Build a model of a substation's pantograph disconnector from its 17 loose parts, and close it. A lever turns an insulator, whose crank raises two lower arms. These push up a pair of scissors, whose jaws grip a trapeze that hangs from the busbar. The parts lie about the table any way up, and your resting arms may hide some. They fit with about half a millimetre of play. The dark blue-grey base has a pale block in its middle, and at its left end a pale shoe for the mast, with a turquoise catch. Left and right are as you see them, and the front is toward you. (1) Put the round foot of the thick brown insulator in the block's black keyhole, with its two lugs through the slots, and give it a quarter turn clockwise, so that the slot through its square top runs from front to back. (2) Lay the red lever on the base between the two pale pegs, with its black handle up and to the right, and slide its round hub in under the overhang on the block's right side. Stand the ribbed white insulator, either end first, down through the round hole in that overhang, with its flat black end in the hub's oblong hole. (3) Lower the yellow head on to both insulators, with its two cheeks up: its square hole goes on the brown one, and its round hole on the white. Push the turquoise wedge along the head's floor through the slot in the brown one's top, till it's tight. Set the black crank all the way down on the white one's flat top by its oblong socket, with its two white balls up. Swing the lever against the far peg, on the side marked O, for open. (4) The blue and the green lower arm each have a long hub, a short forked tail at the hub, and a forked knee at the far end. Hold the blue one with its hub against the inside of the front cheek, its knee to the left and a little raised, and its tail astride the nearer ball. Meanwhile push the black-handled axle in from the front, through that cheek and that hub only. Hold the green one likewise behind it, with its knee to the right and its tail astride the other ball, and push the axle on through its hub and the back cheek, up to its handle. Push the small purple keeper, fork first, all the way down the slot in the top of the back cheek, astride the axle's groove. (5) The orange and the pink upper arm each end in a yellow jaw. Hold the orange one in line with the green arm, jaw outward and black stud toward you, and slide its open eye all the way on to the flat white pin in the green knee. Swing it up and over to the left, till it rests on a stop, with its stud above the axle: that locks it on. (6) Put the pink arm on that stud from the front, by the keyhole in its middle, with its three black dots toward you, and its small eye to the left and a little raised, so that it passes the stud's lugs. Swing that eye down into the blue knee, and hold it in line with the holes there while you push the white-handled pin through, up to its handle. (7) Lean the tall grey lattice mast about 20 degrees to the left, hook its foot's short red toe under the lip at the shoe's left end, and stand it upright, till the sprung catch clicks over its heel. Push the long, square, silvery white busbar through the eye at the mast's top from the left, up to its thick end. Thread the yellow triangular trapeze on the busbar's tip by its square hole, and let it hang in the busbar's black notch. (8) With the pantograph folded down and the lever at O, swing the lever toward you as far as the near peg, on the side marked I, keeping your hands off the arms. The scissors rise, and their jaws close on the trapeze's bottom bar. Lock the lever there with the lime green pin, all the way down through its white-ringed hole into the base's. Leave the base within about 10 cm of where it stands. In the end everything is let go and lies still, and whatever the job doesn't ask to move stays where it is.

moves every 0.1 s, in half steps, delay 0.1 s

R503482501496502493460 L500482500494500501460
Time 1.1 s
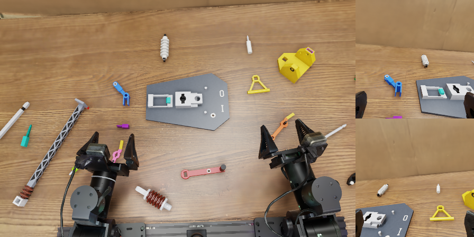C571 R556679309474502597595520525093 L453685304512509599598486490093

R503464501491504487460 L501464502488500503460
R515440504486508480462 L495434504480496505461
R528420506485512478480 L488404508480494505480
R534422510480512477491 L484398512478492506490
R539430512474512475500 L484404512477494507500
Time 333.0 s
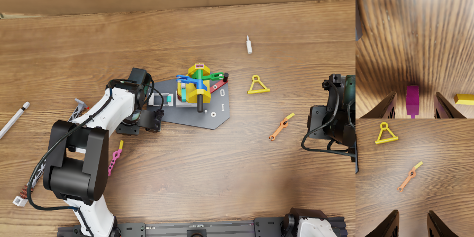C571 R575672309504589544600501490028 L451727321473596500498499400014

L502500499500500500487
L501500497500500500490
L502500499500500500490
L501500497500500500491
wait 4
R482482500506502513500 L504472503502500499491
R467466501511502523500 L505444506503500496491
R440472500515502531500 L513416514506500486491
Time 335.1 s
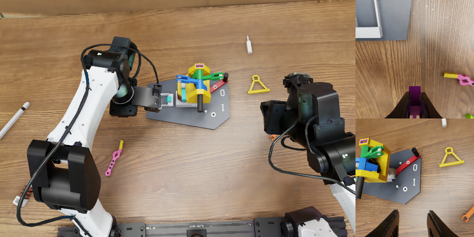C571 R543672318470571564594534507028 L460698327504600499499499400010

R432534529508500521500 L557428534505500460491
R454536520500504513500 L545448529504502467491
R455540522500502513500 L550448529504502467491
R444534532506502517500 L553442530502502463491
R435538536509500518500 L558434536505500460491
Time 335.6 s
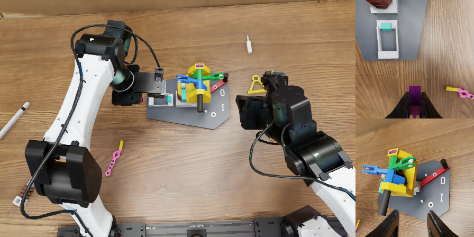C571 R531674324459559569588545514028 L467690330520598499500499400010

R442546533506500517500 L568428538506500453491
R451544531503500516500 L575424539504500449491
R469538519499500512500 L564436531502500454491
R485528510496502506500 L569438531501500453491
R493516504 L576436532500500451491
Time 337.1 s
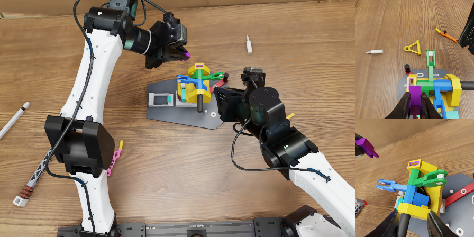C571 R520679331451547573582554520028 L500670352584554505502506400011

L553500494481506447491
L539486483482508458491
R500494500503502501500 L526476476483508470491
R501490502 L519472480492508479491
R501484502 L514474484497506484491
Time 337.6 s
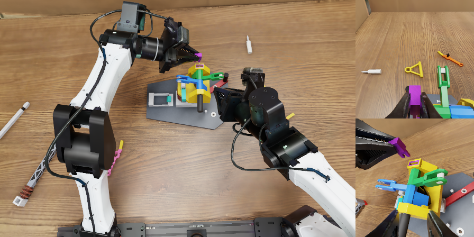C571 R519680331450547573581555520028 L507678355594533502503498400010

R502480504505502502500 L514474487500506487491
R503476505505502502500 L512476488501506488491
R503474505505502502500 L512476488503506487491
R503468505508502503500 L510478488504506489491
R503468505508502503500 L509474487502506490491
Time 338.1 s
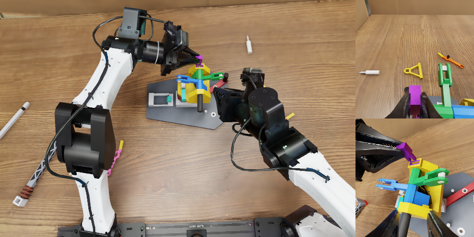C571 R520680331450547573581555520028 L507681355595530502503499400010

R503468505508502503500 L507474488501506493491
R503468505508502503500 L508474489501504493491
R503468505508502503500 L506474490501504493491
R503470505508502503500 L506474490500504496491
R501472506505502502500 L506474490
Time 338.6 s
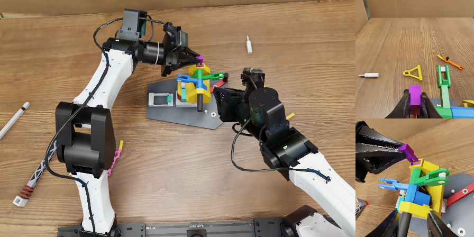C571 R520679331450546573581555520028 L508681355596528502502499400010

R501480506 L507474492
R502490504 L505472497506502495491
L505472497505502496491
L504476498505502496491
L504484498
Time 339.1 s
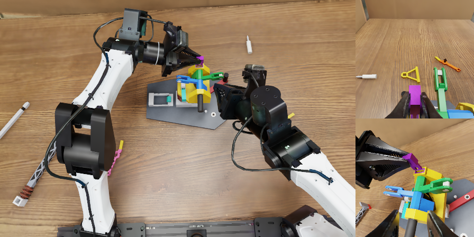C571 R520676332450544575581555521028 L508679354596527501501498400010

L502490499
L501494502
L501494502
L501494502
L499496503
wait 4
L495502507504500505491
L490508512508498507491
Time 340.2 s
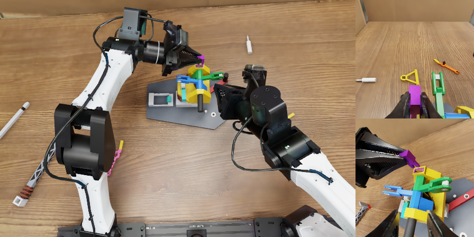C571 R520676332450545575581555521028 L509678354597526500501498400010

L491518509505498506491
L491534504498496505491
L490538503494496505491
L491542500492496506491
L491544500490496507491
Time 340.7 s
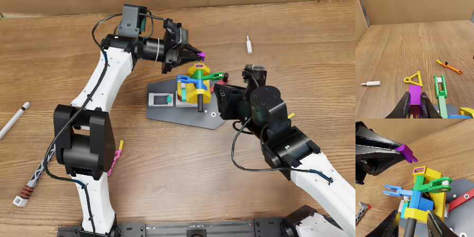C571 R520676332450545575581555521028 L509676355597526501500503400010

L491546500490496507491
L491548500490496507491
L495550498492496506491
L498552496491498504491
L497550495489498505491
L497546495489498505491
L497544495489498505491
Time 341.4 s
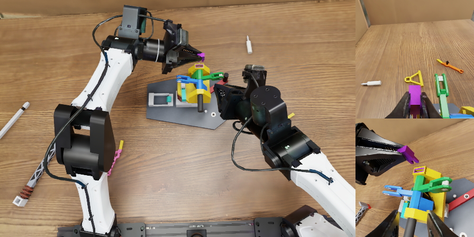C571 R520676332450545575581555521028 L509676355597526501500504400010

L497544495489498505491
L497544495489498505491
L497544495489498505491
L498538496491498504491
L498528501494498505491
L501522502
L501516502
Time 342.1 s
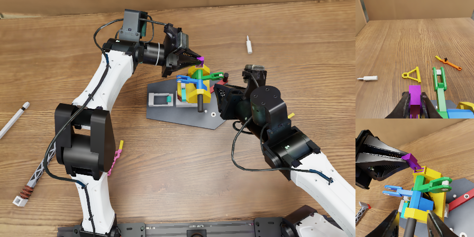C571 R520676332450545575581555521028 L508680354596528501501501400010

L500516500
L500512500
L500508500
hold
hold
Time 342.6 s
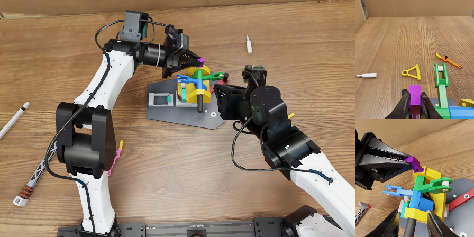C571 R520676332450545575581555521028 L508682354596529501501500400010

hold
L502506499
L501512497
L501510497
L503512496
L504512498
L504512498
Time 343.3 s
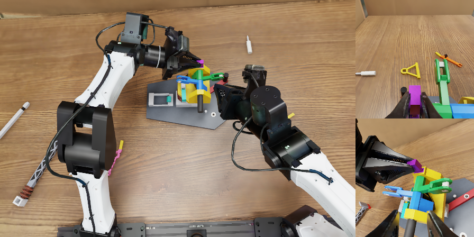C571 R520676332450545575581555521028 L508684354596529501501500400010

L502512499502500499491
L502508499
L502504499
hold
hold
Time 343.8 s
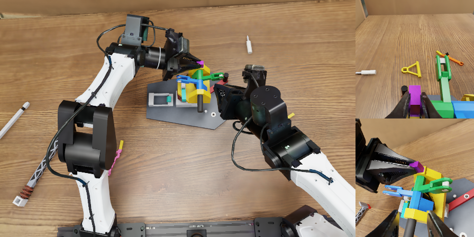C571 R520676332450545575581555521028 L508685354596529501501501400010

hold
hold
hold
hold
hold
L501502497
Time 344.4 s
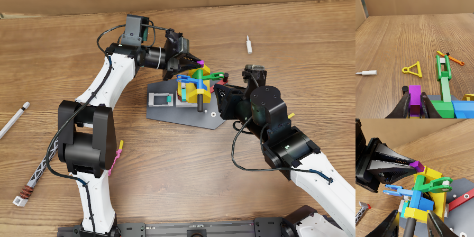C571 R520676332450545575581555521028 L508685354596529502501501400010

hold
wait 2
R507470501500506504507 L501502497500500500514
R513440500500512509507 L501502497500500500508
R513434503503512512500 L500500500498500501506
R533448504495518509500 L478488504
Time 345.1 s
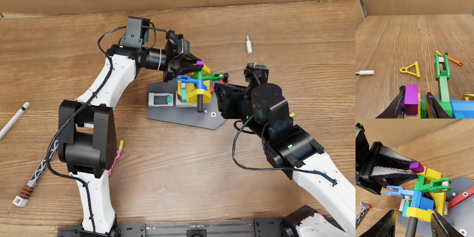C571 R520669332451544576580557519034 L509686353596528501501500400019

R555482502481524503500 L458482505502498499500
R566506503470526499500 L434474510506494499500
R568512507470526499500 L412466512506492499500
R548510508478520500500 L422466514509492500500
R551518508475520499500 L424456513515482504500
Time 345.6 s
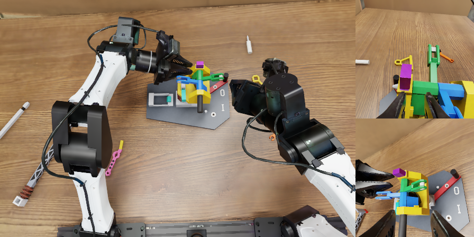C571 R532669330463559572583556497034 L498687351595531501504489401019

R559530507468522498500 L428448504514472506500
R573540509463526498500 L424446482503464510500
R574540510463526498500 L418442473493456512500
R574542510463526498500 L417448472489454514500
R571544510463526498500 L420460468486452516500
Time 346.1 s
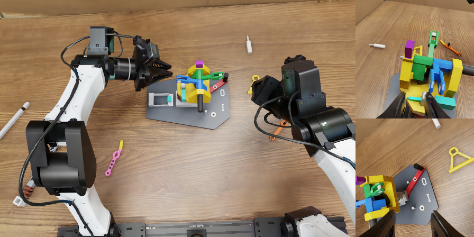C571 R547675331479577561582547468034 L486683346591537519525489404019

R546532508476516501500 L443468483490464512500
R546534508476516501500 L443472483493464512500
R556540506471520501500 L438474477491462513500
R546536507476516501500 L445472483495468512500
R547540506475518499500 L441466480497466513500
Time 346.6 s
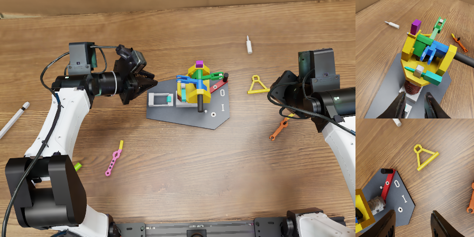C571 R558681331488587549578539450034 L477682340582547532544482412019

R558544505470522499500 L439472470491462513500
R550538507475520499500 L446476475494468510500
R551546504473520500500 L444472476495466513500
R556550501468524498500 L438478468491462513500
R569560504463528498500 L428478457488454517500
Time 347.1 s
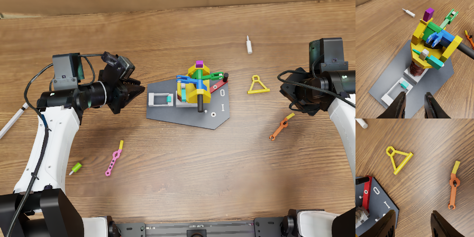C571 R567687331494594534571528435034 L468680334572555542561479424019

R571568503461530497500 L423472457489452519500
R563570500460530495500 L423474457489450519500
R554572500462530494500 L424478459487450520500
R537582493469522495500 L426482458487450520500
R523592482476516496500 L427482460487452520500
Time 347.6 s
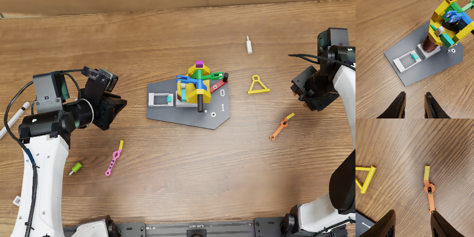C571 R578699332498600509559508419034 L457678323552568551581478446019

R514574480483510497500 L442484473493462517500
R510556475483508497500 L441482471493460517500
R510540480487506497500 L438482464491458518500
R510532484490504498500 L432478457489452519500
R509532482490504498500 L431474460490450520500
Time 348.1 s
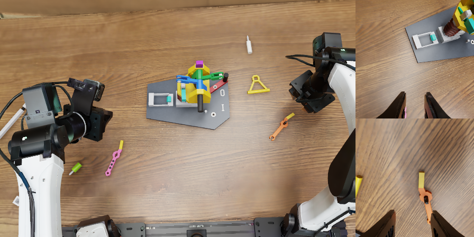C571 R579705332499600505555504417034 L448678314533579552593481469019

R508532480488504499500 L444472476497462517500
R508532480488504499500 L446466482500464518500
R508526485490504498500 L451462482500464518500
R506516490495502498500 L453458481500466518500
R503506496 L454452489504468518500
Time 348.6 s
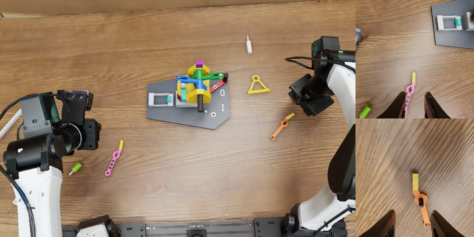C571 R580709330500600501554501416034 L441680307516587547599487492019

L459452493506470517500
L463454493505472515500
L468454493505474515500
L472454498507478514500
R496500500 L473452500507476514500
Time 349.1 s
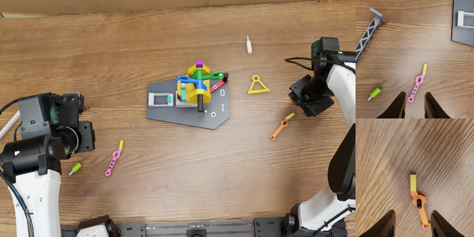C571 R581709330500600500554500416034 L437678303504590543599493507019

R492500502501498502500 L475450499505474515500
R492500502 L477454502506478513500
R491500500 L478460506510484511500
R491500500 L481466507509490509500
R491500500 L486468507510494506500
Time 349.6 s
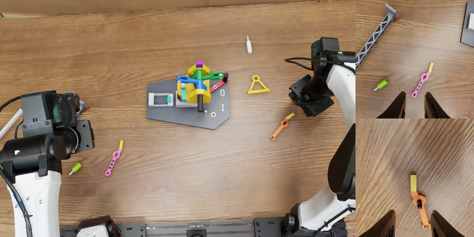C571 R581710330500600500554500416034 L435676302495592540599498517019

R492498502 L486468507510494506500
R492498502 L487468509510496506500
R494498501 L489474505507496505500
R494498501 L492484502506498504500
R496498500 L496490500
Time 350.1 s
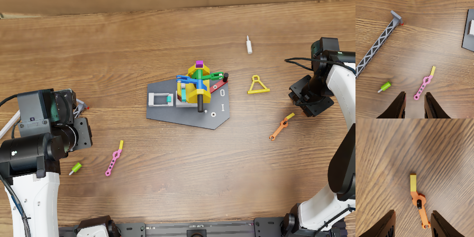C571 R581710330500600500554500416034 L434673303493590543598499518019

R496498500 L497494499
R496498500 L500494500
R496498500 L500496500
R496500500
hold
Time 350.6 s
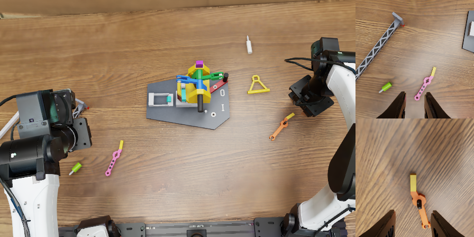C571 R581710330500600500554500416034 L434672303492590544598500519019

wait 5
R494520496497498499500
R489542492496498500500
R488558490
R494562492
R499558494
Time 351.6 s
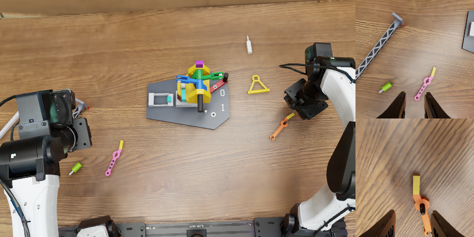C571 R578715330500600501556501417034 L434672303492590544598500519019

R501538493
R502532495496502500500
R502530499
R503532496
R502528495
